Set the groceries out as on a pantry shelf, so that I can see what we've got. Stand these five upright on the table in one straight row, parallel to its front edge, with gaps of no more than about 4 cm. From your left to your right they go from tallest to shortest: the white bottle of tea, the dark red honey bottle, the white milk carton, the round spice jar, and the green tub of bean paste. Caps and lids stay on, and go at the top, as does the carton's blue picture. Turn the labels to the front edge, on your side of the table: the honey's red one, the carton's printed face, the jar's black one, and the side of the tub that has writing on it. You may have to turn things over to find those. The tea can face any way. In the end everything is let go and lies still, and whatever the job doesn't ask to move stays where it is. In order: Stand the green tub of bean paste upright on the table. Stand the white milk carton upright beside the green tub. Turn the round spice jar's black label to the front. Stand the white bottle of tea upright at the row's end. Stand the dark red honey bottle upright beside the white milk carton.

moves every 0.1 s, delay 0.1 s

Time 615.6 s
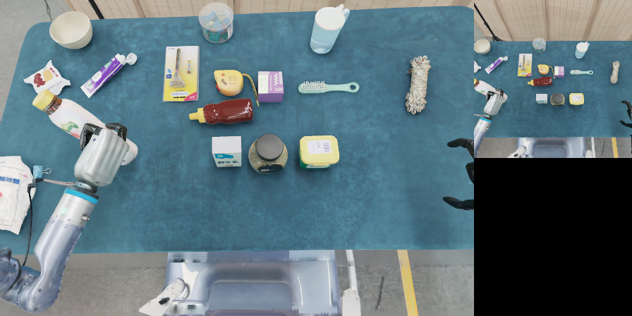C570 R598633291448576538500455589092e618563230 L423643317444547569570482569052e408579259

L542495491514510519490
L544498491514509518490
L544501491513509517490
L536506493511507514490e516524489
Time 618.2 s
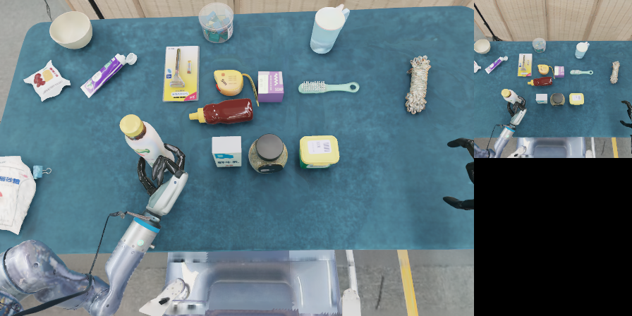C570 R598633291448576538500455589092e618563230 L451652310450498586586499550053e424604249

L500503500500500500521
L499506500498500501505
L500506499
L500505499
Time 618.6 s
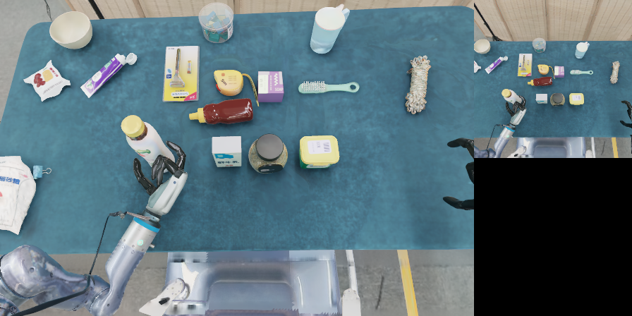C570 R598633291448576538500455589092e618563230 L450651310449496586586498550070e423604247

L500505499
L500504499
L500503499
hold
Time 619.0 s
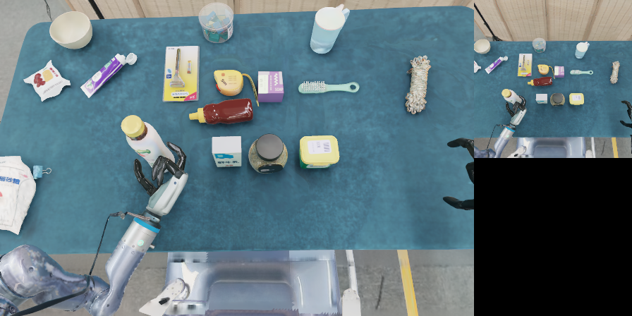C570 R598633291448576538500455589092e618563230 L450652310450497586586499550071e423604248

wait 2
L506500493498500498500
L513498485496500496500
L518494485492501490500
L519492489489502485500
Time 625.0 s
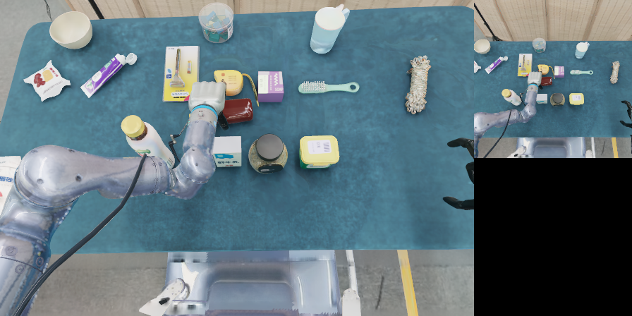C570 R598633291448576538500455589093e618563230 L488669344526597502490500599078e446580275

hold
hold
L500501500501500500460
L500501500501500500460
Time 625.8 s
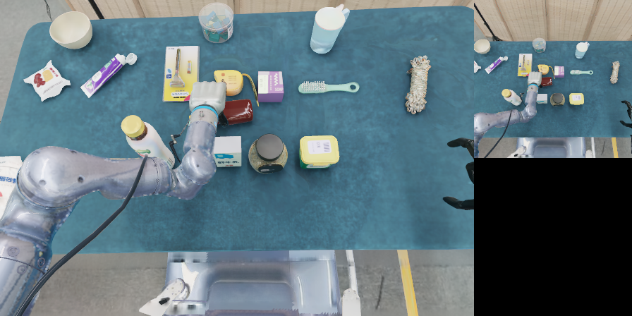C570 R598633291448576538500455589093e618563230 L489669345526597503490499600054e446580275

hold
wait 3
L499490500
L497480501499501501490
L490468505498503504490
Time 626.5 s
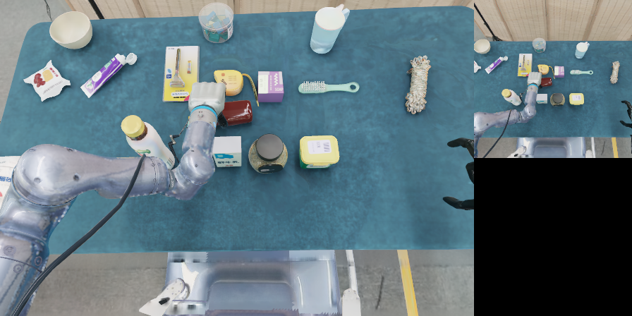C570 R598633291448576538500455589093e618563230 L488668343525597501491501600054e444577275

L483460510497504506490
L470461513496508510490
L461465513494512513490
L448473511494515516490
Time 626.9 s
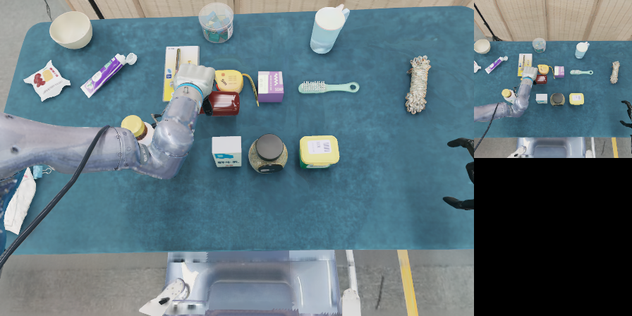C570 R598633291448576538500455589093e618563230 L478655346511599493500507600054e437563278

L442478510495516518490
L438486502498516518490
L436489497501516517490
L437494488504516516490
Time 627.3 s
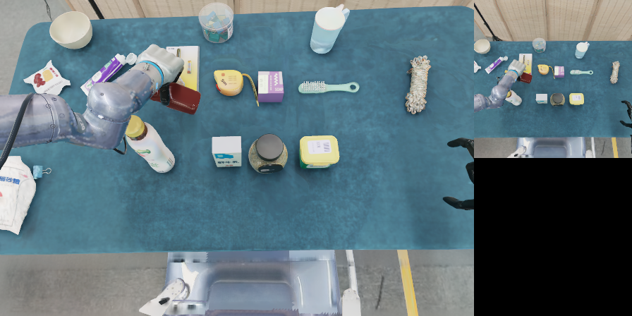C570 R598633291448576538500455589093e618563230 L454648347483598488520515597054e426549276

L437496483507514515490
L442497475510512515490
L445497472513511514490e455510468
L452498463516509514490
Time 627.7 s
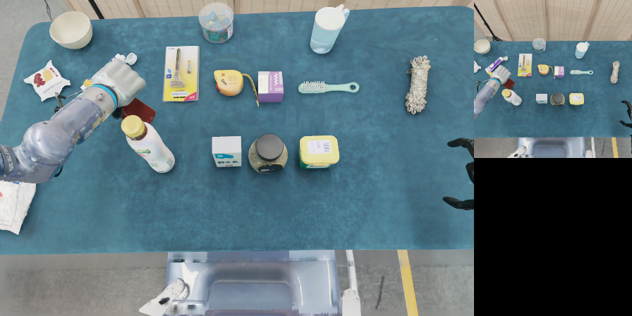C570 R598633291448576538500455589093e618563230 L429648339461592503535512593054e408550266

L454499457517507516490
L467500450517503516490
L476499448517501517490
L491499442515498518490
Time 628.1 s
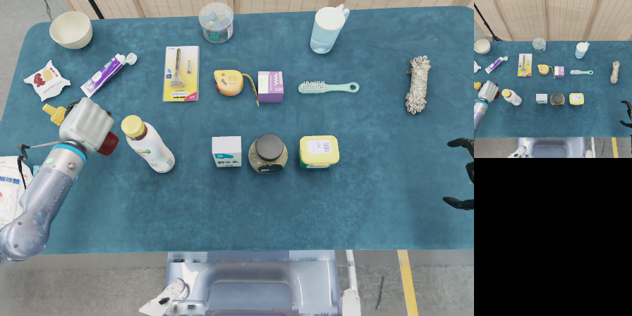C570 R598633291448576538500455589093e618563230 L411648320440576526542501591054e396562252

L499499438515495520490
L511503438513492518490
L515504440511491518490
L517508452508492515490
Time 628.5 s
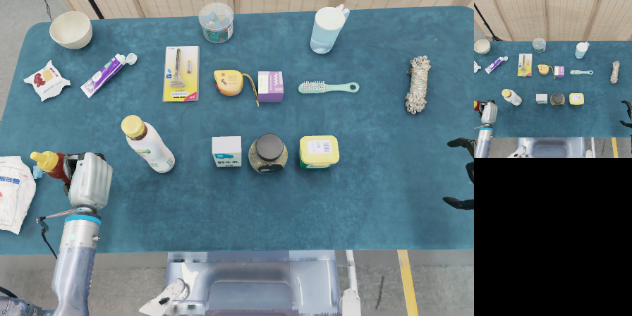C570 R598633291448576538500455589093e618563230 L410648296419548533536497593053e399588240

L516512463506493512490
L510513479504495507490
L506513489502497503490e514517477
L502506497e505507484
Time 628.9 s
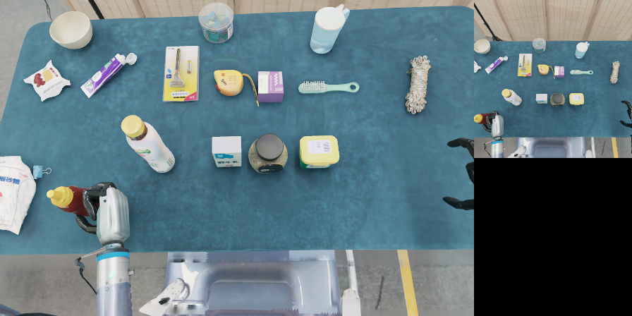C570 R598633291448576538500455589093e618563230 L415654282410534528529496596053e410605230

hold
L500497503
L500497502
L500498502
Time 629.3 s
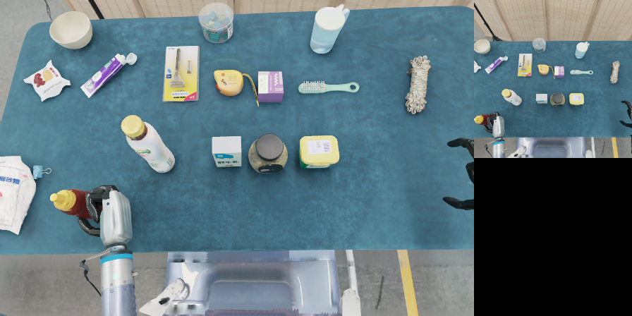C570 R598633291448576538500455589093e618563230 L416655281410533527528496596053e411606226

L500498502
hold
hold
hold
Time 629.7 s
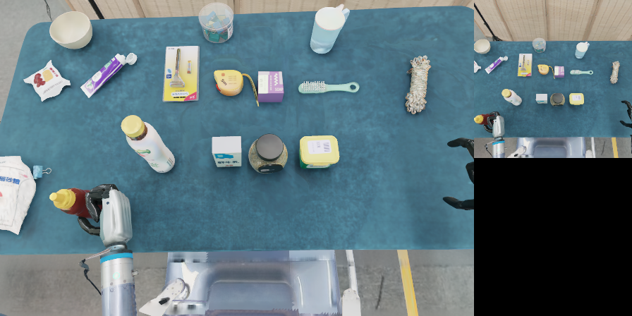C570 R598633291448576538500455589093e618563230 L416655282410533528528495596053e412606226

hold
L501501500501500502490
L501503499502500503490
L502505498502500504490
L502506498501500504490
L502507499e505505488
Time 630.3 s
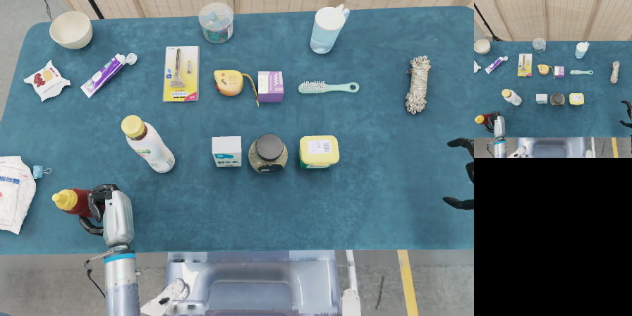C570 R598633291448576538500455589093e618563230 L416656282408528528528494596053e414608225

L501508499e503503488
L499506499500500500534
L500504499500500500534
L501502499500500500526
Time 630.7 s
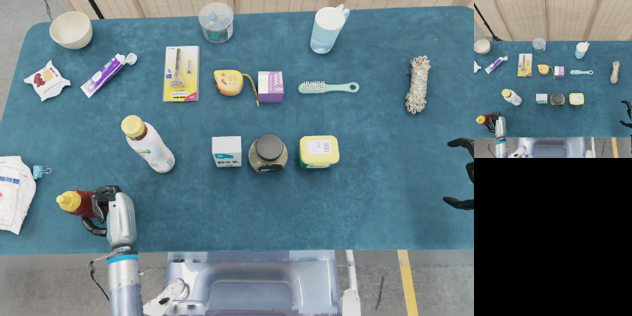C570 R598633291448576538500455589093e618563230 L416658282408526529528494596063e415609222

L501503499499500499506
L501502499
L500502499
L500502500
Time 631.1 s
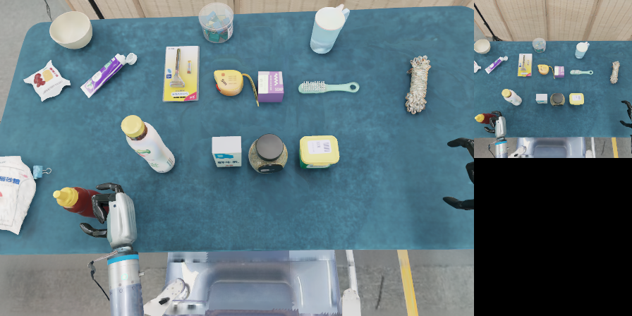C570 R598633291448576538500455589093e618563230 L416658282408527529528494596076e415609222

hold
hold
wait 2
L505495498501501498500
L509490496501502496500
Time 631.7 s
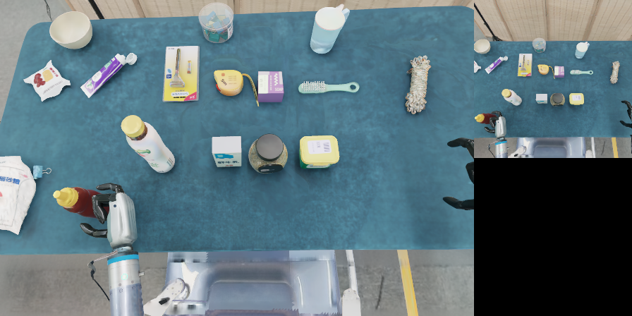C570 R598633291448576538500455589093e618563230 L417658282408528529529494596076e414608222

L506481496501505490500
L501476497500508484500
L493470499499509480500
L490467501498511477500e450448504
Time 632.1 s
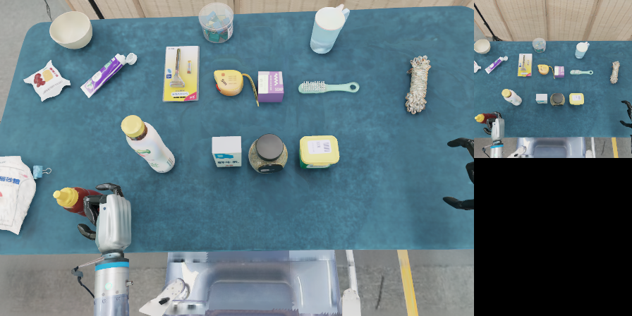C570 R598633291448576538500455589093e618563230 L418651280417543536534488593076e406601224

L487467502497511476500e452436506
L485470502495511477500
L486475503492510479500
L487479504490509481500
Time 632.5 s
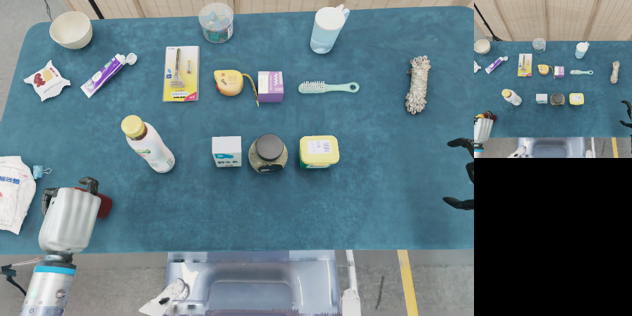C570 R598633291448576538500455589093e618563230 L414639281445572543541478589076e389577228

L489486505489508483500
L490490506488507484500
L493495506486507485500
L492497506486507487500
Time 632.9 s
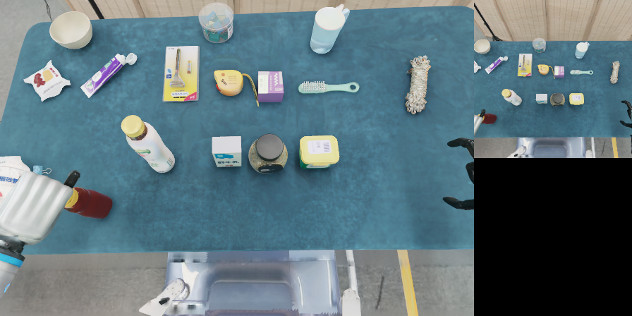C570 R598633291448576538500455589093e618563230 L412634283475591533543480588076e386551236

L492497505487507488496
L491496505488507488500
L491493505488507488500
L490490505489508488500
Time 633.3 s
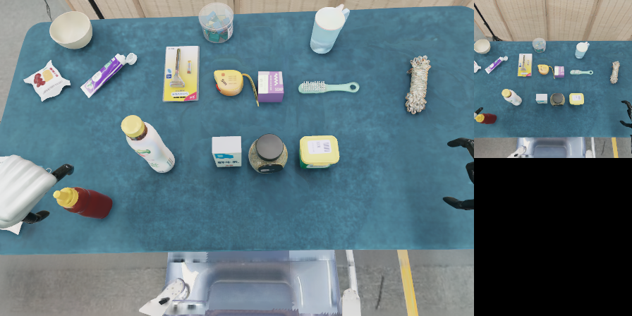C570 R598633291448576538500455589093e618563230 L410633285500599515546487588076e390537241

L490489504489508488500
L490490503489508489500
L492493502491507491500
L495497501492506493500
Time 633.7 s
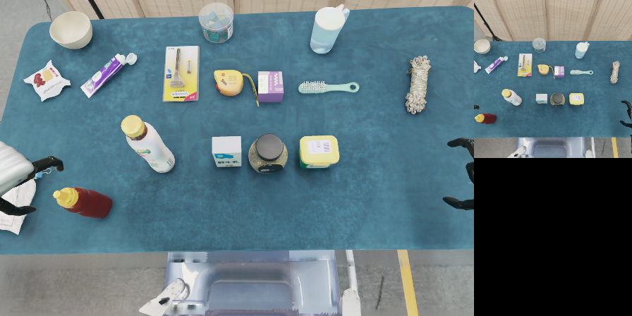C570 R598633291448576538500455589093e618563230 L407629286520598497551492586076e393534244

L499505499494505495500
L501510500497504497500
L502507499498502498500
L500502499
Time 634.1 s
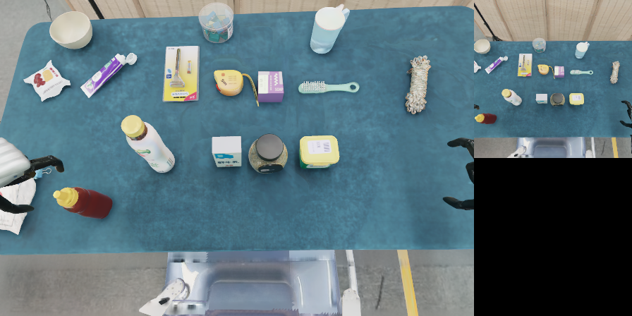C570 R598633291448576538500455589093e618563230 L407630286527596489555495583076e393538246

hold
hold
hold
L501502499500504500500
L502503500500508499500
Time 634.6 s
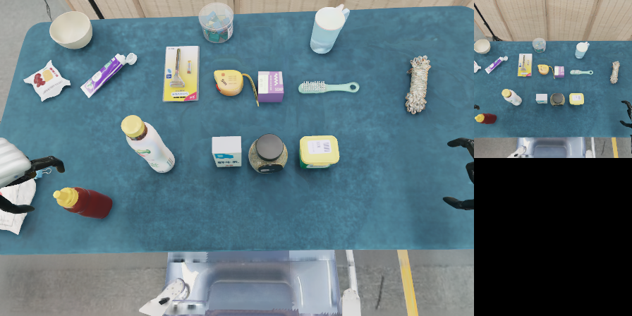C570 R598633291448576538500455589093e618563230 L407631286527596488556495583076e392540247

L502505500501511499500
L502505500501512499500
L502506500501511499500
L502506501501511499500
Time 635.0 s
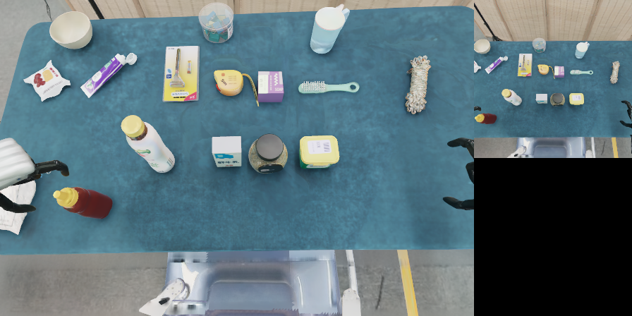C570 R598633291448576538500455589093e618563230 L407632286526595485567493574076e392546248

L503506500500510499500
L503507500501509499500
L503508499501507499500
L503509499500505499500
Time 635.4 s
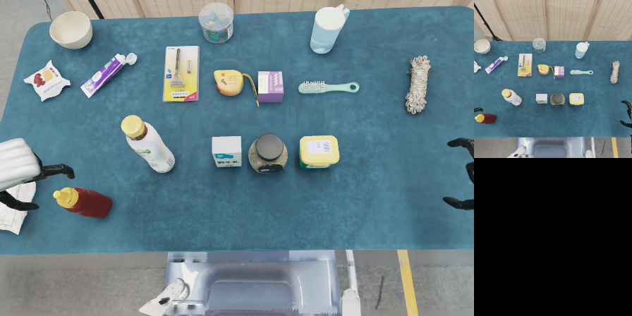C570 R598633291448576538500455589093e618563230 L408635286526595482576492565076e392554249

L504512498
L505516497
L504516497
L503513498
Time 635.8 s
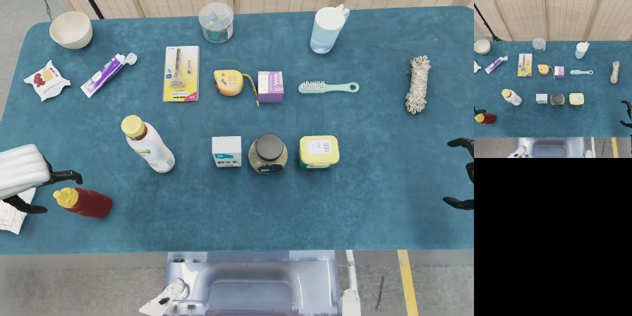C570 R598633291448576538500455589094e618563230 L410640284526595480578491562076e392560249

L502508499500500500460
L501504500500500500460
L500501501501500500460
L500500501501500500478
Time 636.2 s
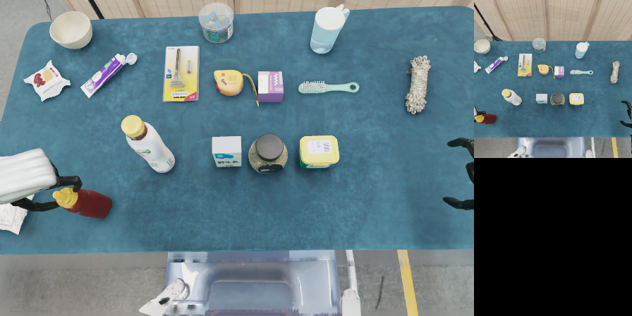C570 R598633291448576538500455589094e618563230 L410643284526594480578491562036e392562248

L500500501500500500479
L500500501500500500479
hold
L499492502501498500490
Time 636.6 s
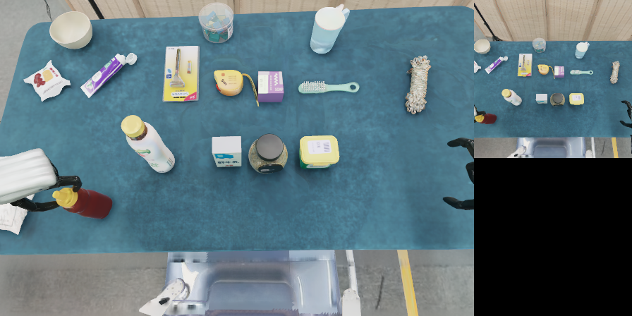C570 R598633291448576538500455589094e618563230 L410643284526594480578491562036e392562248

L499484503501497500490
L497478509500489500490
L496478514501483500490
L497483520501477500490
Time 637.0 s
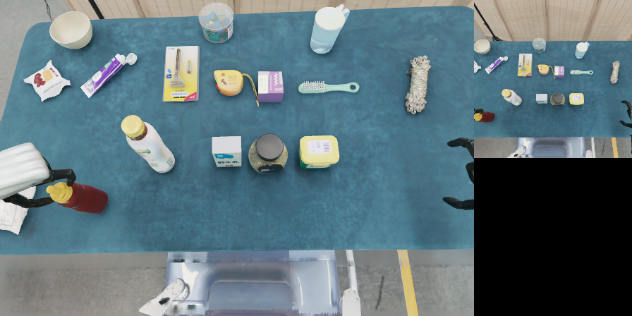C570 R598633291448576538500455589094e618563230 L409637286527595484571491570036e392553249

L499488525501473500490
L504490531501472500490
L508491533501472500490
L516490537501474499490
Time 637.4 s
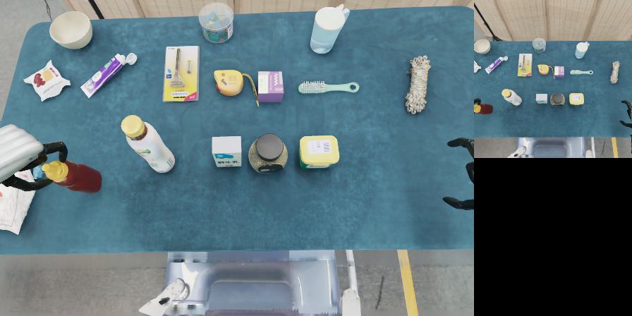C570 R598633291448576538500455589094e618563230 L409634297528596497542491590036e394540249

L522490539500476498490
L532487544500481498490
L538485546499483498490
L545482545500487497490
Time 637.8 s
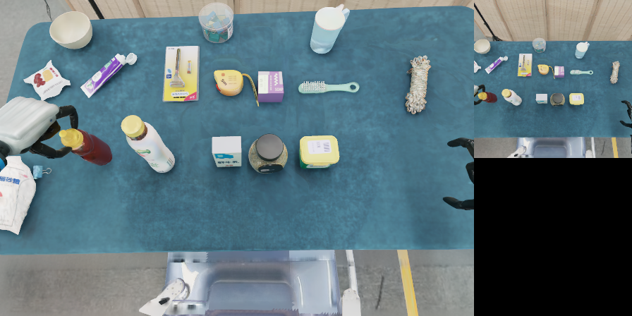C570 R598633291448576538500455589094e618563230 L417630314526596506511491599036e400531253

L548482543500489496490
L550482540499491497490
L552482538499492497490
L552483533500492497490
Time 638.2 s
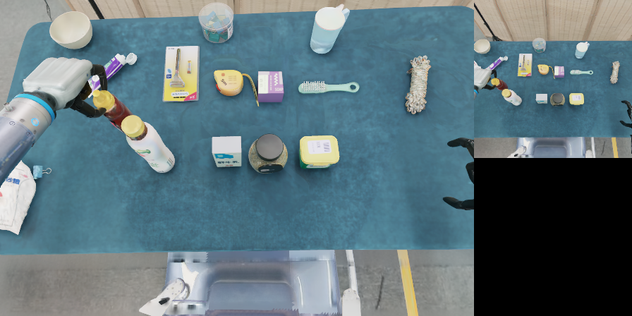C570 R598633291448576538500455589094e618563230 L434624331527596509495492600036e413526262

L551485529500491498490
L548487521500489498490
L546488515501487498490
L539492503501484498490
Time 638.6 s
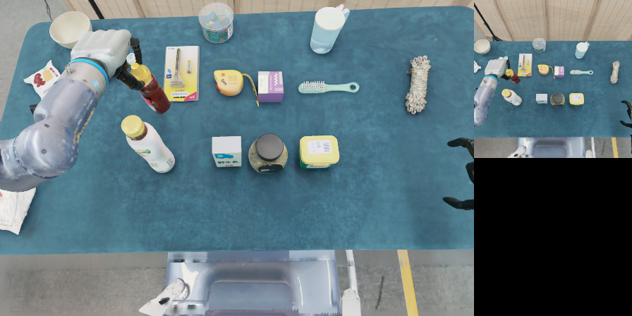C570 R598633291448576538500455589094e618563230 L453619341527596512481493598036e432523270

L534495495501482499490
L528501483501479500490
L525504476502476500490
L520510467501474500490
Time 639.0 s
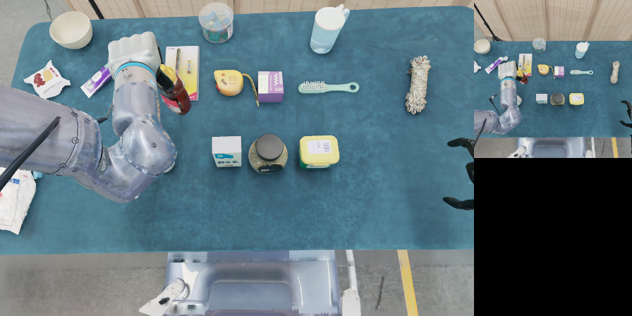C570 R598633291448576538500455589094e618563230 L465619336523595519454493588036e453525273

L516513464501473501490
L511520462501474501490
L508524461501475501490
L504530467500480502490
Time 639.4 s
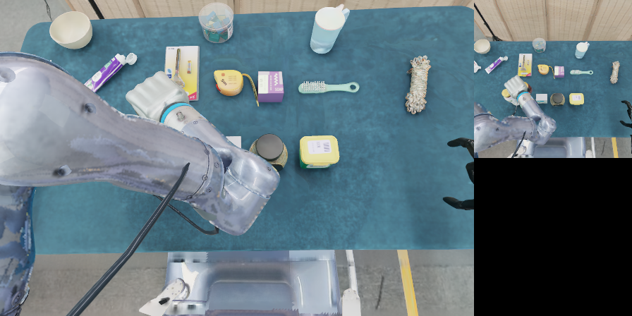C570 R598633291448576538500455589094e618563230 L471626321514595527425493565036e472537272

L502533474500484501490
L500528485501491501490
L499521494501496501490
L499509500
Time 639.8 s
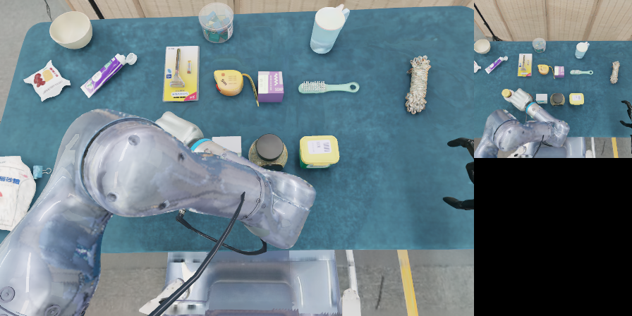C570 R598633291448576538500455589094e618563230 L472639312508596528414493551036e481550270

L499501503
L499497503
L499497503
L499497502
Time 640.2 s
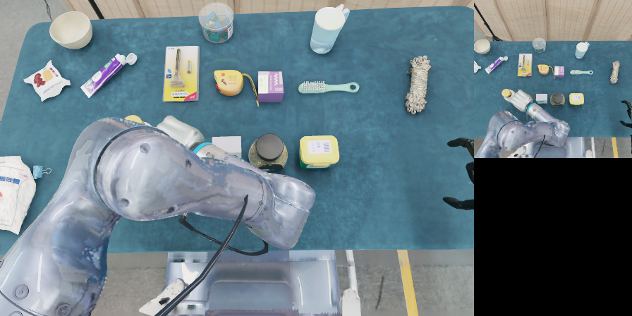C570 R598633291448576538500455589094e618563230 L472641311508596528414492550036e481553270

L498497502
L499498502
L499499502
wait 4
L500500500500501500490
L500500499501502499490
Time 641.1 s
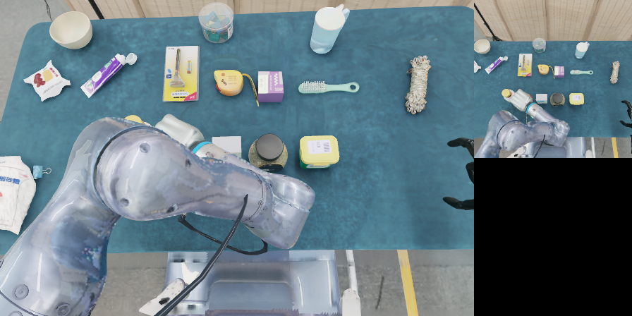C570 R598633291448576538500455589094e618563230 L472640312507595529414492550036e481553270

L500501499501504499490
L499503498501505500490
L500503499501505499490
L500503498500505499490
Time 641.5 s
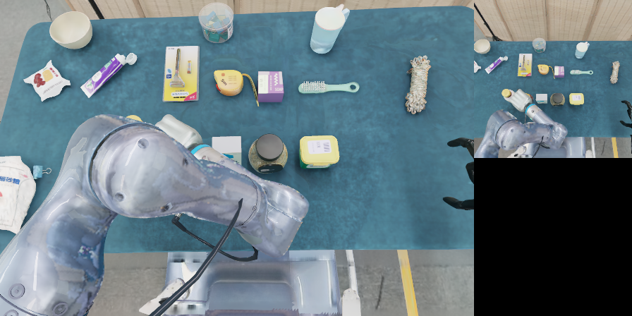C570 R598633291448576538500455589094e618563230 L472640312510595530416491554036e481552270

L500504499500503499490
L500504499
L500504499501501500530
L501503499501501500530
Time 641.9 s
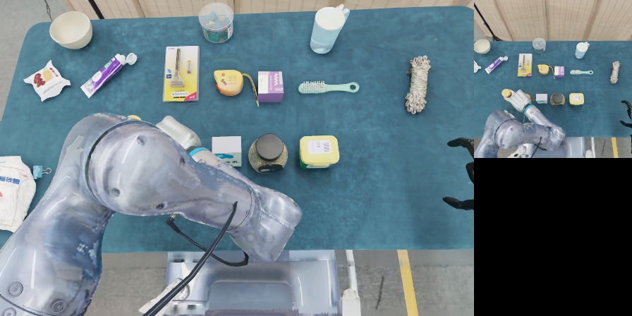C570 R598633291448576538500455589094e618563230 L471641312511595530418491556037e480553271

L500502499500501500519
L501503498499500499505
L501502498
L501502498
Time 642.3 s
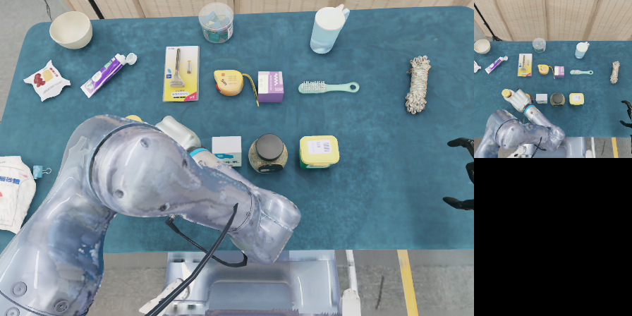C570 R598633291448576538500455589094e618563230 L471641312511594531418490557054e480553271

L501502498
L501502498
hold
hold
